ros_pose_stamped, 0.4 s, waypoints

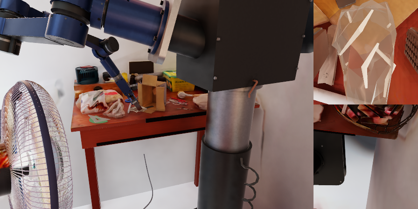R 333 -426 259, 2 1 -100, 0 -100 -1, 75. L 449 132 28, 0 -53 -85, -99 14 -8, 58. Camera -552 466 405, 86 -38 -33, -40 -92 0
right_pose: {position: {x: 0.3326, y: -0.4260, z: 0.2592}, orientation: {x: -1.000, y: -0.002, z: -0.009, w: 0.004}}
right_gripper: {position: 0.0752}
left_pose: {position: {x: 0.4486, y: 0.1320, z: 0.0276}, orientation: {x: 0.624, y: -0.732, z: 0.207, w: 0.178}}
left_gripper: {position: 0.0581}

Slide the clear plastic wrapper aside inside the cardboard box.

right_pose: {position: {x: 0.3326, y: -0.4260, z: 0.2592}, orientation: {x: -1.000, y: -0.001, z: -0.009, w: 0.005}}
left_pose: {position: {x: 0.4411, y: 0.1283, z: 0.0205}, orientation: {x: 0.626, y: -0.731, z: 0.206, w: 0.176}}
left_gripper: {position: 0.0524}
